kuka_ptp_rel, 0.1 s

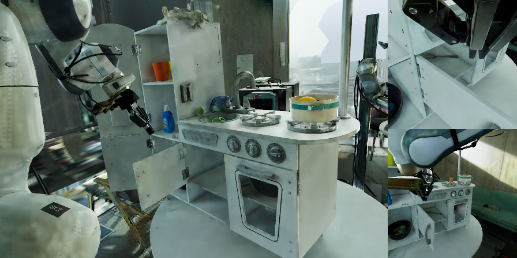R joints 18 5 24 -107 -33 104 106, 507 277 -3, 27 -41 -87, -81 -59 2, 10. Camera -65 -387 204, 75 61 -24, 60 -79 -10

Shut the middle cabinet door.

PTP_REL {A1 1.87, A2 3.11, A3 -0.59, A4 1.71, A5 -0.51, A6 -1.01, A7 3.88}
GRIP(0.3)
